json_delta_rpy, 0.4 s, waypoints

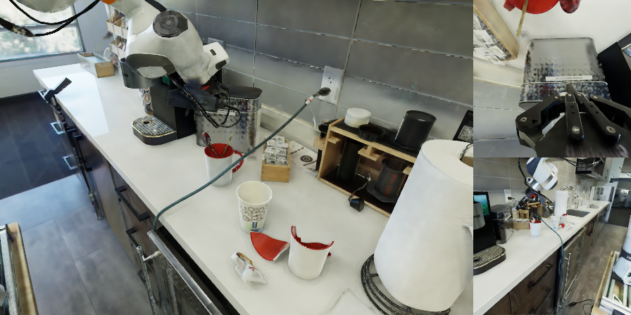R 705 110 218, 56 36 -75, -54 84 0, 0. Camera 233 -585 548, 53 65 -54, 78 -62 2

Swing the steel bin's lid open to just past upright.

{"arm": {"position": {"x": 9.4, "y": 4.3, "z": -3.8}, "rotation": {"roll": 0.0, "pitch": -0.4, "yaw": 0.3}}}
